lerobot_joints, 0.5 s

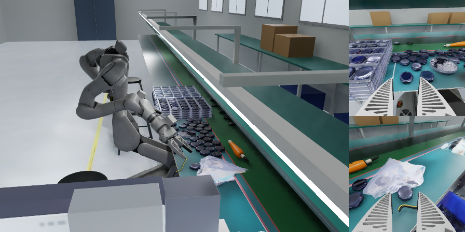R joints -136 22 -2 -164 1 -54 -27, 322 -387 72, 63 -50 -60, -63 -78 0, 64. L joints 171 49 10 -153 -12 -6 44, 239 184 83, 88 -4 -47, -4 -100 0, 65. Camera 63 -1819 806, 13 93 -34, 99 -14 0
{"right_j1.pos": -136.0, "right_j2.pos": 22.4, "right_j3.pos": -1.8, "right_j4.pos": -164.3, "right_j5.pos": 1.0, "right_j6.pos": -54.4, "right_j7.pos": -27.4, "right_grip.pos": 54, "left_j1.pos": 171.4, "left_j2.pos": 48.6, "left_j3.pos": 10.3, "left_j4.pos": -152.9, "left_j5.pos": -12.2, "left_j6.pos": -5.6, "left_j7.pos": 44.2, "left_grip.pos": 54}

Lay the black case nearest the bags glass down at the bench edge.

{"right_j1.pos": -128.9, "right_j2.pos": 18.4, "right_j3.pos": 7.2, "right_j4.pos": -154.0, "right_j5.pos": 9.2, "right_j6.pos": -50.8, "right_j7.pos": -28.6, "right_grip.pos": 55, "left_j1.pos": 171.4, "left_j2.pos": 48.6, "left_j3.pos": 10.3, "left_j4.pos": -152.9, "left_j5.pos": -12.2, "left_j6.pos": -5.6, "left_j7.pos": 44.2, "left_grip.pos": 55}
